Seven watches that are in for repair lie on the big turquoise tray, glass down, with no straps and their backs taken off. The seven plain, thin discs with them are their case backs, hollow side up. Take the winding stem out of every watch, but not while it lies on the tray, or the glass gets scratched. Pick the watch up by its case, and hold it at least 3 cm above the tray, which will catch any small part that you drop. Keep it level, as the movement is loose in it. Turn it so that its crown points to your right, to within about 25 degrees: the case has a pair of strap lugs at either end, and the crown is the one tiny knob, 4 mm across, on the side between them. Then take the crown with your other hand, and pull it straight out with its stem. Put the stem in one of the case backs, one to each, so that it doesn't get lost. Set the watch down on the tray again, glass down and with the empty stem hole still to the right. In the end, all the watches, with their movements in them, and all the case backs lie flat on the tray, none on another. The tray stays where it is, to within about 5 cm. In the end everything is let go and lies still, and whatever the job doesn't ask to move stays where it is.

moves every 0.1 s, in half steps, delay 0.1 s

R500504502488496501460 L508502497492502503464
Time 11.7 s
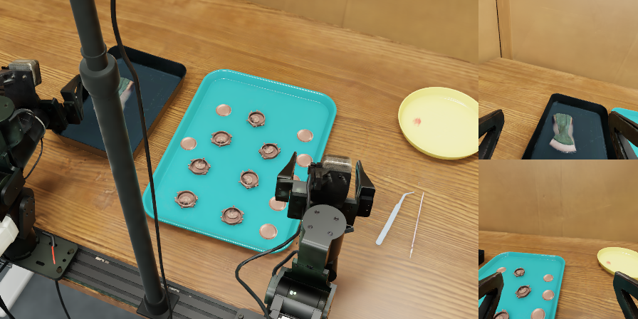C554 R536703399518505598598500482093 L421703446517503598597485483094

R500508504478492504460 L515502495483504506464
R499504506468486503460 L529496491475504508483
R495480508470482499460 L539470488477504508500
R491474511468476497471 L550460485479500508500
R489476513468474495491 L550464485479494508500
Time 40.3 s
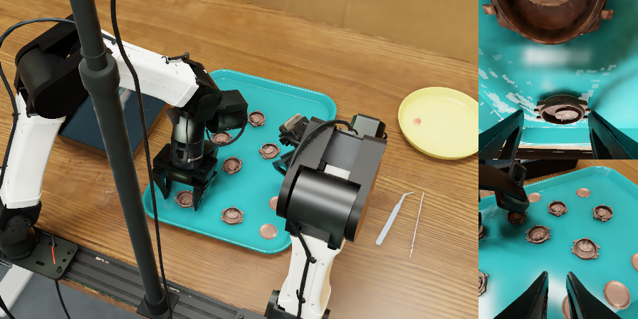C554 R519736420442559556570500572014 L475751407486595472594503465058

L508496505
L504498502
L502498502
hold
hold
L502498500500500498469
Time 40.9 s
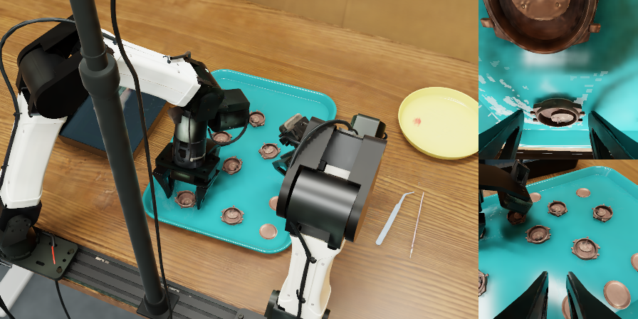C554 R519736420442559556570500572014 L476751408487595472594503465058

L502498500500500498469
L502498500500500498485
L500498500500500500491
L500498500500500500491
L500498500500500500491
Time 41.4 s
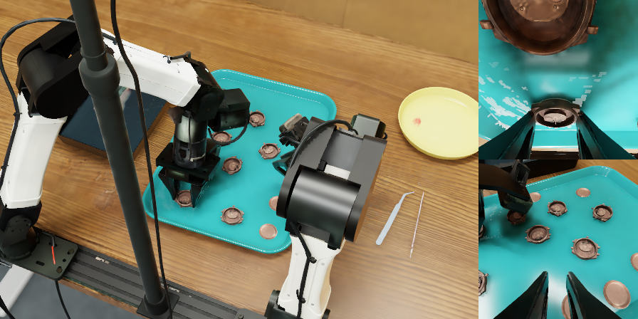C554 R519736420442559556570500572014 L477751408487595472594503465037

L506486503
L510474505
L515456511500488500490
L514446517500476500490
R492498501502498502500 L521440534500462498490
R485498505504496504500 L526436549500452498490
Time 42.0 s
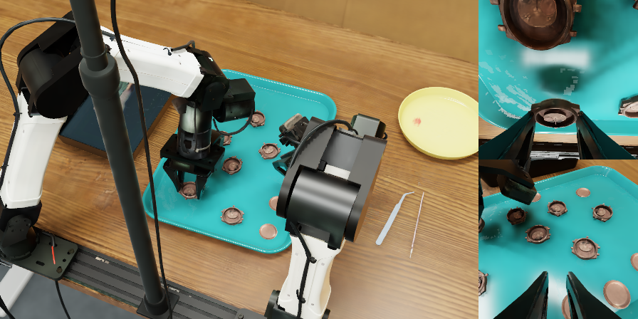C554 R519736420442559557570499572014 L479745410488595472595504470037

R473498508507494509500 L533446559500446496490
R461498508507494513500 L534460562498446498490
R447496507504492518500 L529482559496444500490
R439494508502492520500 L525500555492444503490
R437492510502492522500 L520508546491444505490
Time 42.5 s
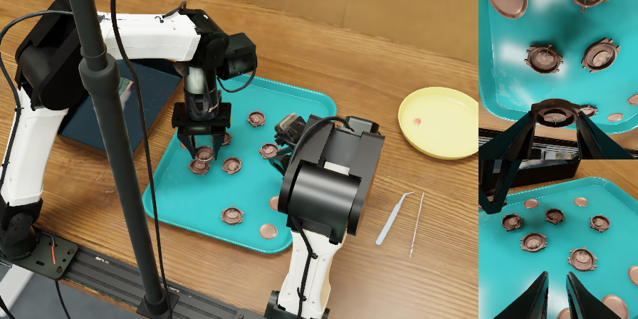C554 R517737424441553561569494572014 L487736424500597474600500502037

R437494508500492522500 L520506540492444503490
R439496506498492524500 L515504530492444501490
R441498506498492522500 L514504523492442501490
R445498507498492522500 L512504519492442501490
R449498505498490522500 L510504517492442501490
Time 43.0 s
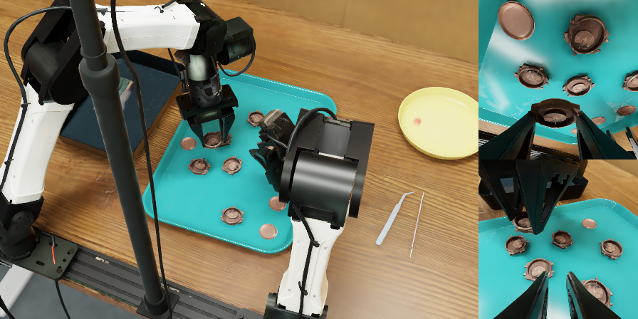C554 R508736428435544563567493574014 L491736433508596475594501534037

R455498504498490522500 L507504515490440503490
R458498502498490522500 L501504510490440503490
R458498500498490520500 L494504501490440503490
R460500498498488520500 L487504493490442503490
R466500497495490516500 L485494489490456503490
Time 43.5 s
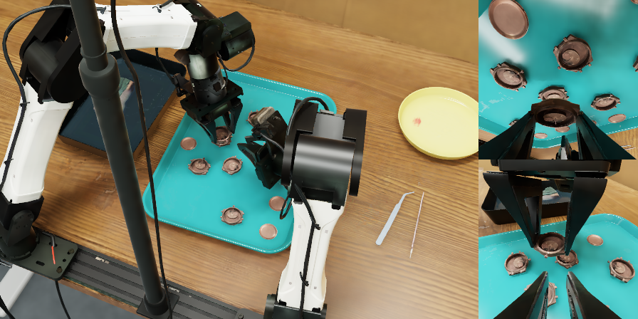C554 R502736431430534563565494576014 L494738437517596479577501564037

R468500495493490513500 L487486493492466501490
R468494501497492512500 L489486493494472499490
R468494503499492512500 L487490493496474500490
R470496503497492510500 L485490491496480500490
R469496505495494508500 L487490493496486500490
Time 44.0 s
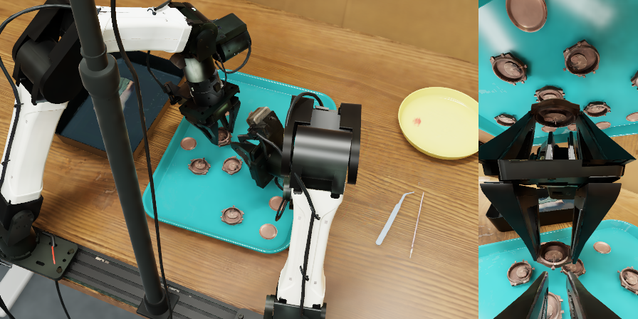C554 R499736432427530562564497577014 L494738438520596481564502577037

R475494506497494506500 L487492493496492500490
R481492506500494504500 L487494493496494500490
R487492507 L487494493
R487490507 L487494493
R487490507 L490492495
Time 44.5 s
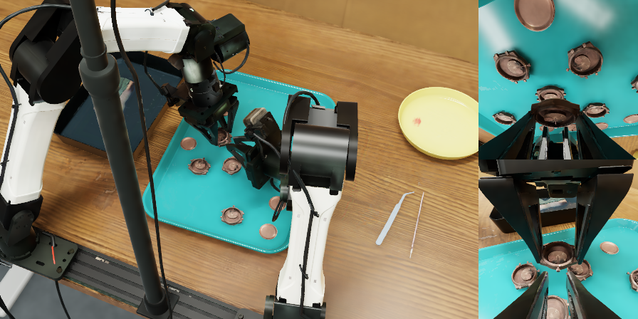C554 R497737432426530560563500578014 L493738437520596481560503580037

R487490507 L494494495
R489490507 L496496496
R493492507 L498500496
R496494504
R496498502
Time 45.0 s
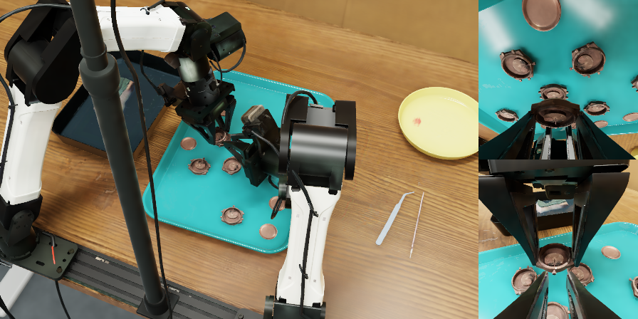C554 R496736433425529560562500578014 L493737437521596481560503580037

hold
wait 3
R498498500
R496498498
R496498498
hold
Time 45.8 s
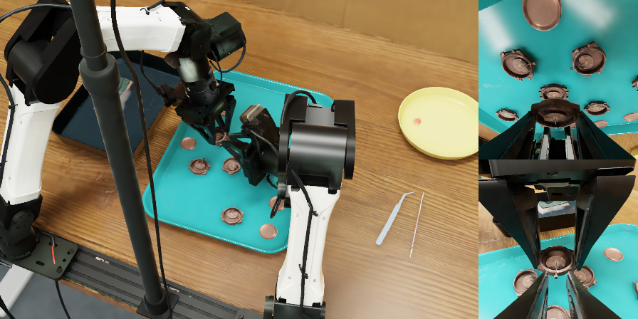C554 R495736433424528559561500579014 L493737437521596480560503580037

hold
hold
R500500500500502500486
R500500500500502500486
hold
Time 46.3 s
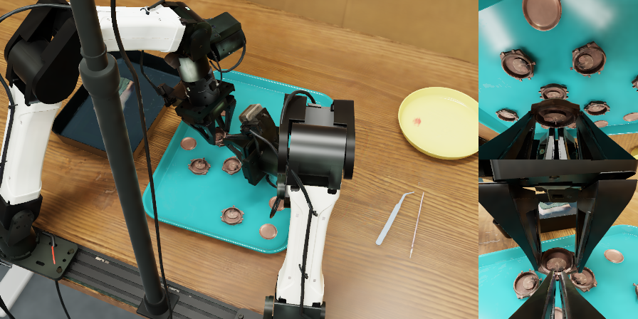C554 R495735433424528559561500579002 L493737437521596480560503580037

hold
hold
R507502495
R509502491
R517502486
R526502478
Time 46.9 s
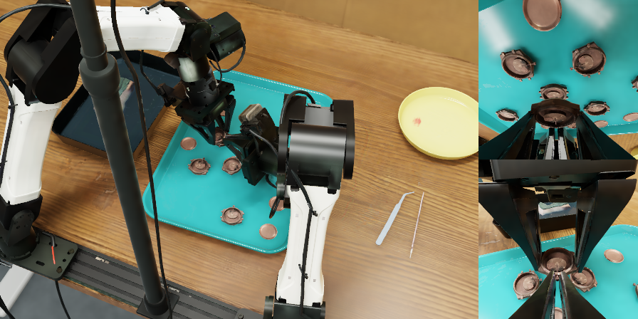C554 R495735433424528559561500579002 L492737437521596480559504580037

R533500471
R539500468
R526492476 L493506487
R513486485506496499498 L486514475
R505488488506496499499 L474522451
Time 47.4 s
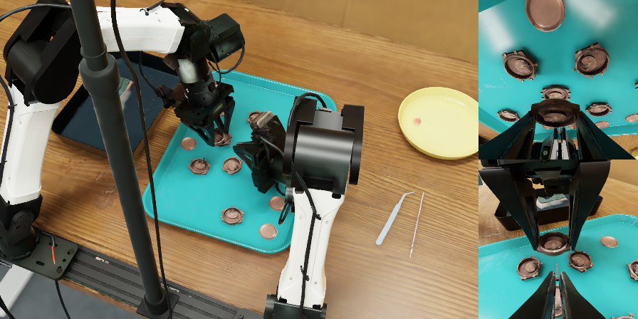C554 R499737429425529559563502578002 L492738436521596480559504580037

R505490490 L470522437
R505490490 L471520429
R508494497499494494498 L471520427
R510498505493494487498 L469524429
R512492523500492482498 L465528424
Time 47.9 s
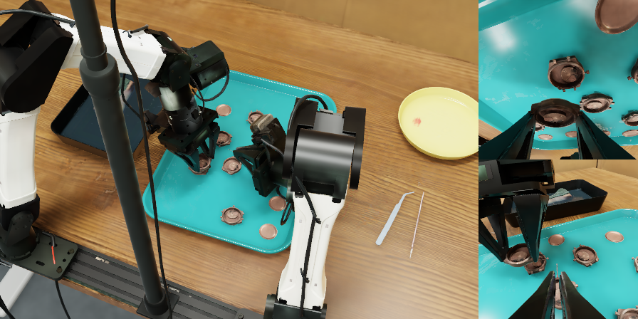C554 R499738426424534556561507579002 L485743423522595480559503580037

R508484563507488473498 L466530431
R502490589503488464498 L470532439
R502492587507490467498 L480526458
R492506586505490466498 L488520477
R488526583495490467498 L497516490
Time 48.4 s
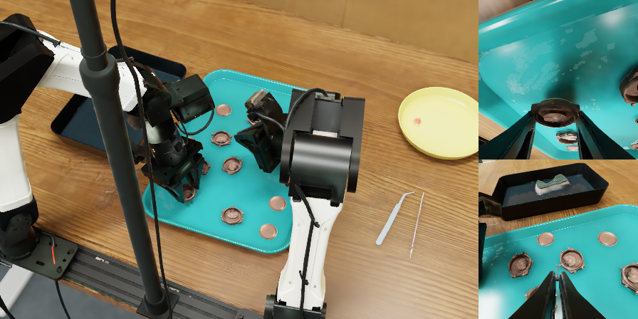C554 R500736436426547548556505583002 L478748411522595479559504580037

R485530595493490467498 L500516496
R491522575500494474498 L500514496
R491524573499494472498 L501510494
R489528569491492471498 L499510494
R487528577493492471498 L499510494
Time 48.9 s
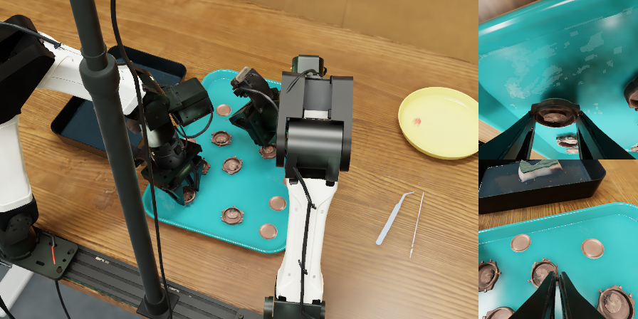C554 R498739449431562539552504586002 L479749411523595480559503581037

R490524567498492476498 L499510494
R493528554498494478498 L499510494
R494530544498494480498 L498510496
R492530539498494482498 L498508498
R493528533498496484498 L498508498
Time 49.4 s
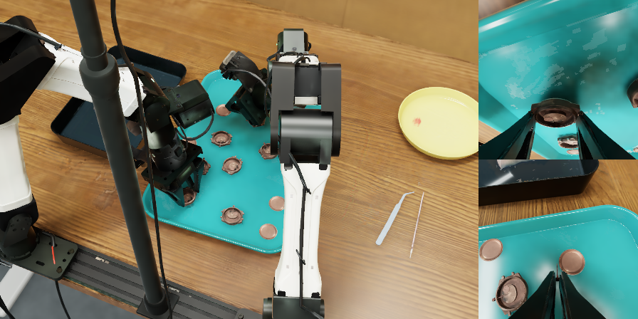C554 R496741459438572532548502588002 L479750411522596481559503581037

R493526529497496486498 L498506498
R494522522499496490498 L498506498
R494526518499498492498 L498504500
R495530512499498494498
R495534510
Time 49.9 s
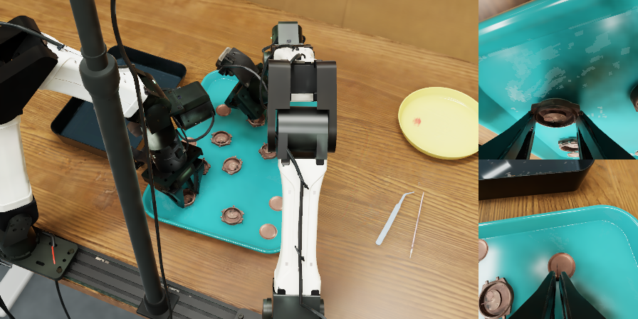C554 R496743462441575531547500588002 L478750410521596481559503581037

R493530509
R493524509
R493520511
R493518511
R493520511
R493518511
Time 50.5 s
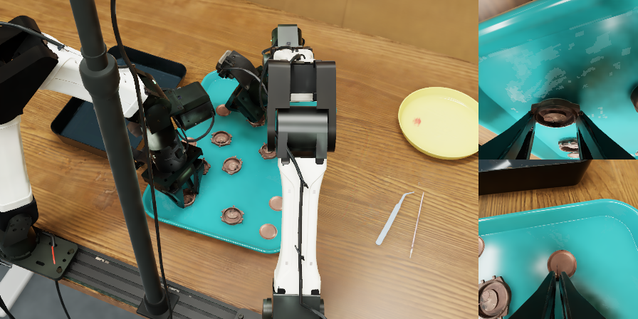C554 R496745462442576530547501588002 L478750410521596480559503581037

R493516507
R497506506
R499500506
R502498504
hold
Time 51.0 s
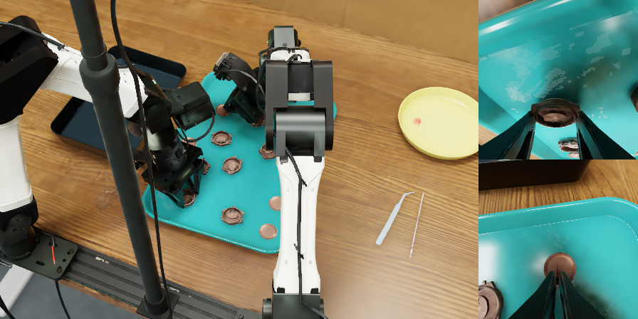C554 R495747463443576530546500589002 L478750410521596480559503581037

hold
hold
R500500502500500500514 L502498500500500500523
R500498502500500500512 L504498500500500500523
R500488504500500500509 L508484503500500500514
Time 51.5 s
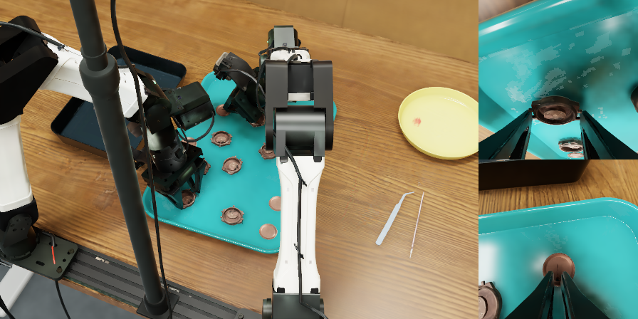C554 R495747464443576530546500589009 L478750410521596480559503581051

R497480506 L514472505
R505466494502502504500 L524464506506510503500
R511458485501504508500 L537460510514518505500
R528450460503506512500 L539460508521528510500
R540438439507506515500 L536466503525534514500
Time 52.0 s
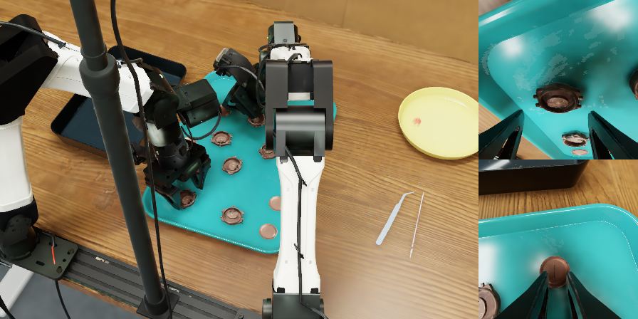C554 R496746464443576530546499589014 L479747409514597480563507578058

R537438451507506515500 L529472509521526508500
R543446448509506515500 L527478511522524506500
R542464436509504515500 L521482510521524508500
R543474426505502515500 L524484506521526508500
R549470426507502515500 L526484506524528506500
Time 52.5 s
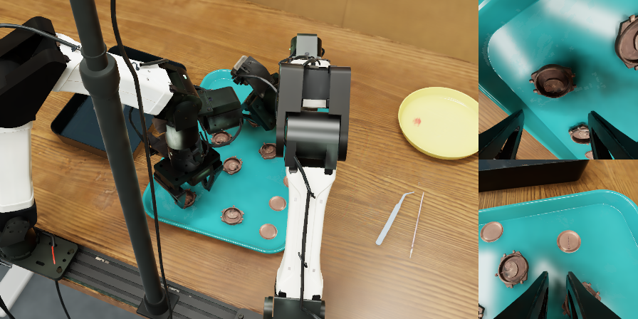C554 R504741454440572535550500587014 L482745408502599489575506566058

R549468426511502515500 L526484506524528506500
R545468428511502515500 L526484506524526506500
R545468426512502517500 L527486507525530508500
R545470424512502517500 L530486505529532509500
R532472439513502515500 L527486507524526506500
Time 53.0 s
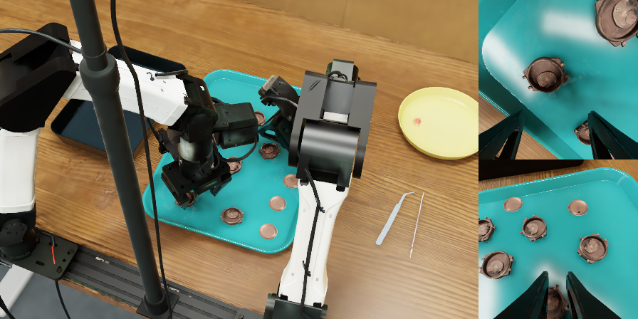C554 R515740441437567539554501584014 L484745406493600501585505553058

R523472450513500513500 L529484509526528504500
R516472453511500513500 L531484509529532507500
R512474463509500511500 L536484505535538507500
R505476472507500509500 L538484506538540506500
R496478478505498509500 L537482510538540506500
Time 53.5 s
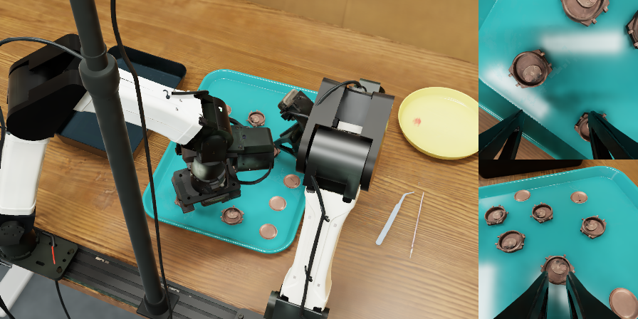C554 R521739435435562543555499584014 L487745405488598518594505535058

R494480479503500508500 L539480510538540504500
R496480480501500508500 L543482510540540502500
R496480480501502508500 L543484508540540500500
R499482488 L537484510530528497500
R499488492 L529486511528524499500
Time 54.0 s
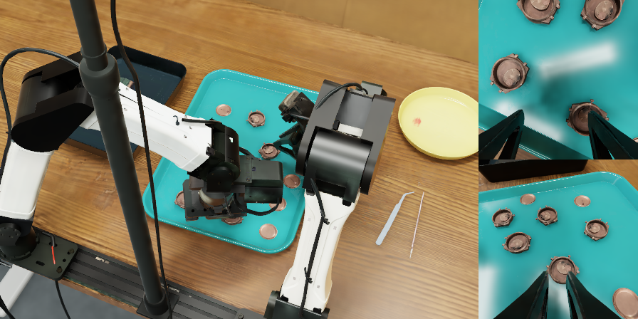C554 R520738433433560544554499584014 L492745403492592539599504511058

R498496496 L525490510526524498500
L526496506528526499500
L512496505522520502500
L508500505522518504500
L512500505522520502500
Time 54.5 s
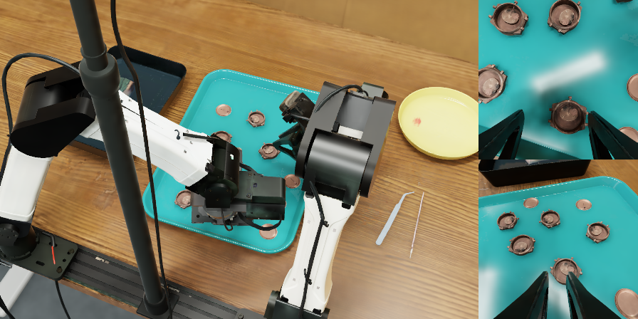C554 R520737432432559544555500584014 L496745404500586551600501498058

L510500503518518502500
L502498504514512505500
L501494506510506503500
L502494504508504503500
L502496502508504501500
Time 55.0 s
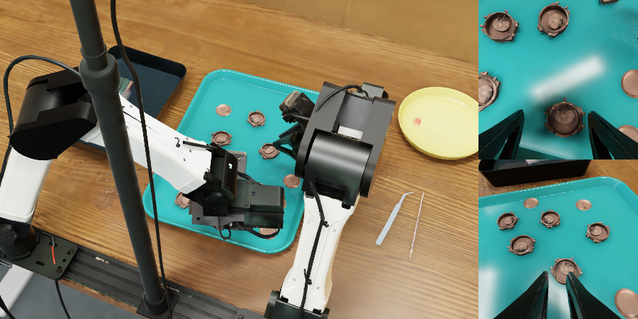C554 R520737432432558544555500584014 L497745404503583556600502491058

L502496502506504501500
L502496502
hold
hold
hold
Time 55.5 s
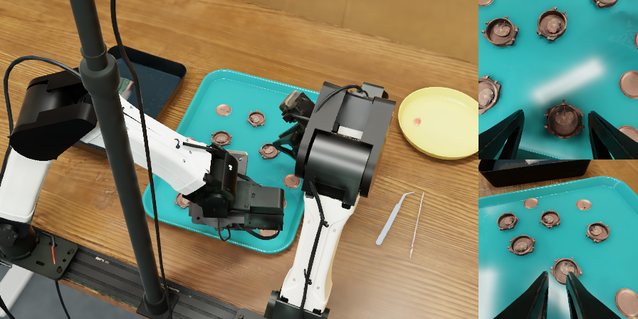C554 R520737432432559544555500584014 L498745404504581558599503490058

hold
hold
L504510496
L507516495
L505516494
L504514496
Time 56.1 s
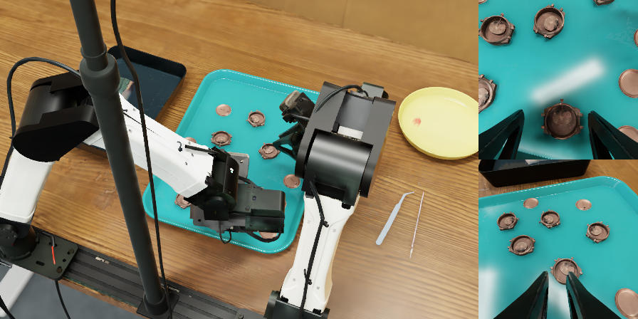C554 R520737432432559544555500584014 L498746404504581558599503489058

L506512499
L506514499
L506514499
L508514501
L506508501
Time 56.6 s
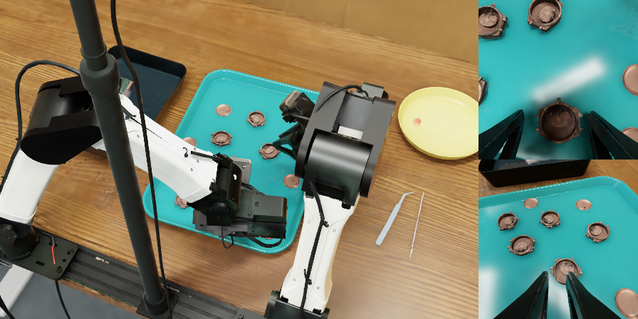C554 R520737432432559544555500584014 L499750403504581558599503489058

L506502501
L504498500
L504498500
L506498501
L506498501
L504498500
L506498501
L504498500
L504498500
L504498500
L504498500
L504498500
L504498500
L504498500
L504498500
L504498500
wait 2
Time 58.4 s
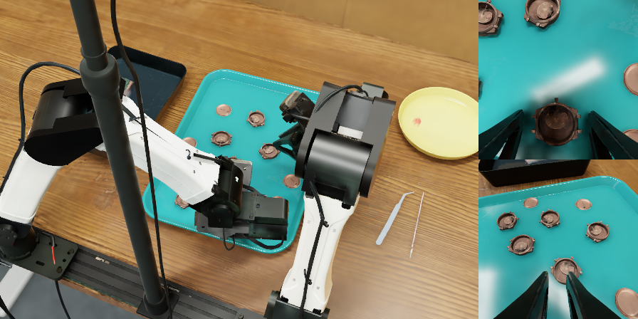C554 R520737432432559544555500584014 L500750403504581558599503489058

hold
hold
L500500500500500500469
L500500500500500500469
L500500500500500500485
L500500500500500500492
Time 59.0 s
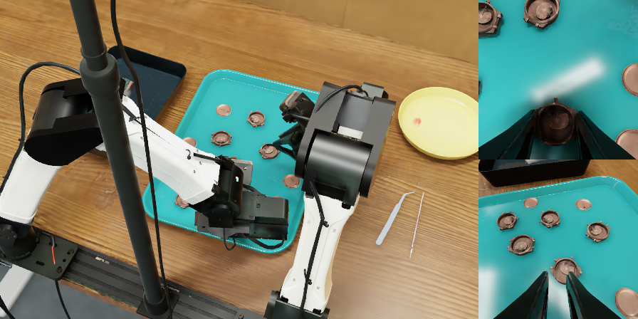C554 R520737432432559544555500584014 L500750403504581558599503489037

L500500500500500500492
L500500500500500500492
L504488500
L510476501
L511458507500514500490
L505446513500526500490
L494434524500542502490
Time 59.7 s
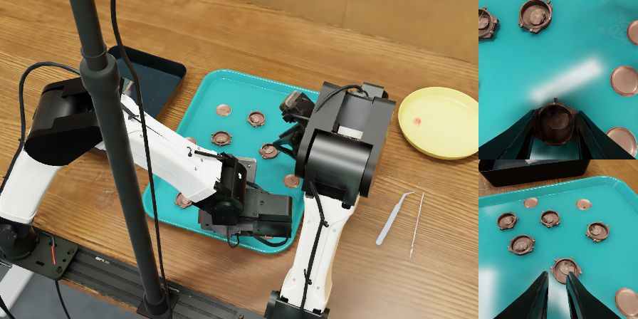C554 R520737432432559544555500584014 L502748403506581558599502487037

L484424537500550502490
L472444546501558506490
L466468545501562512490
L460490544502566516490
L462498545502568516490
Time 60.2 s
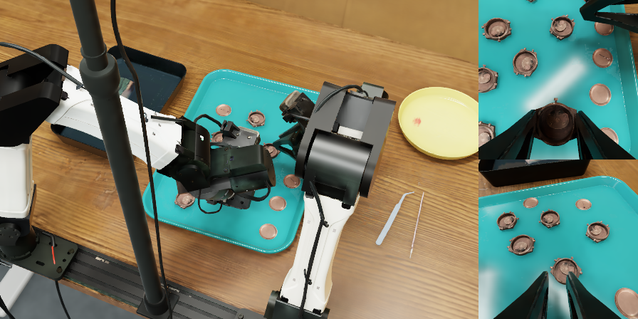C554 R520737432432559544555500584014 L503736411527580554592496460037

L462502543501570514490
L466502539501572514490
R494500497502498502500 L471502533499572512490
R490500495504498504500 L475502528499574510490
R479498490505498509500 L480502522499574506490
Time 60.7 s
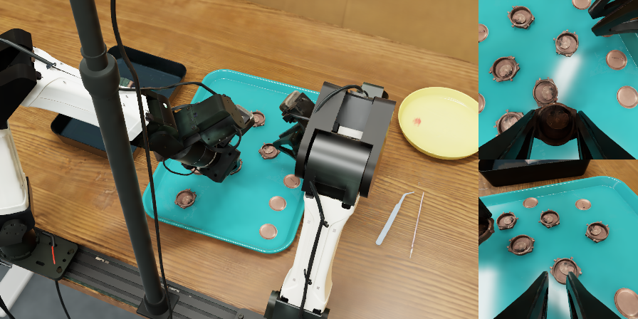C554 R520737432432559545555499584014 L498736423540581543573501432037

R469496485507498515500 L484500517500576504490
R457492484506496519500 L487498509498576502490
R450490481504496520500 L490496503498576500490
R443488483502496522500 L494494499498576496490
R439488484502494522500 L500492498498574496490
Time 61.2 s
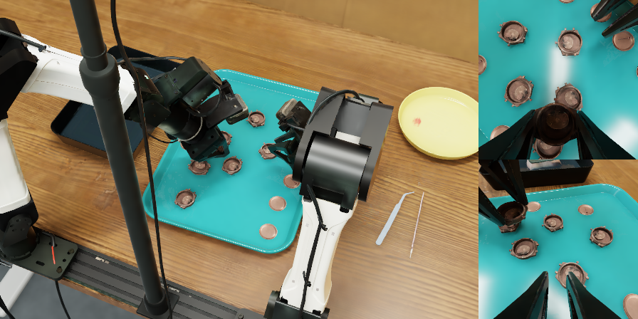C554 R517738431431552550556495583014 L494738431549583526543502410037

R441490486500494524500 L506490499499574494490
R443492487500494524500 L510488501499574492490
R445492489498494524500 L510486503499574490490
R447494489496494524500 L510484505499572488490
R451496491496494524500 L510482505499572486490
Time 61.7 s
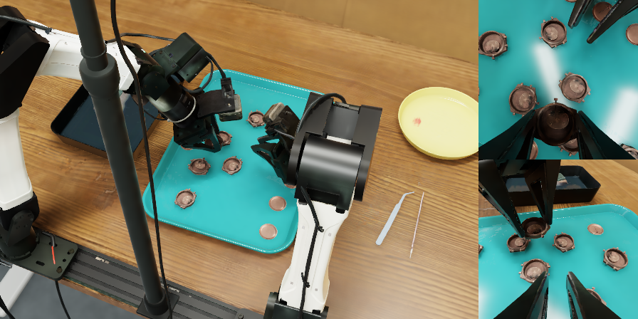C554 R509736431426542553555493583014 L491739434552585503507500400037

R455502492494494524500 L510482503499572486490
R457508492492494523500 L512482497500572484490
R457518490488492523500 L515482491500568482490
R463524486484494521500 L515480489500552482490
R467524487482494516500 L513480491500542482490
